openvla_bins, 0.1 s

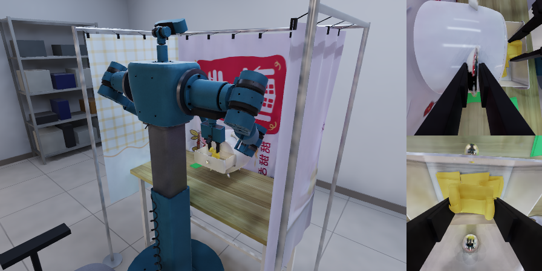R 61 79 1414, 7 88 47, -77 -25 58, 49. L 77 -37 1513, 41 91 -3, -63 26 -73, 12. Camera 750, 0 -94 -34

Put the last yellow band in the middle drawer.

128 131 129 128 127 128 157 128 128 128 128 128 128 25
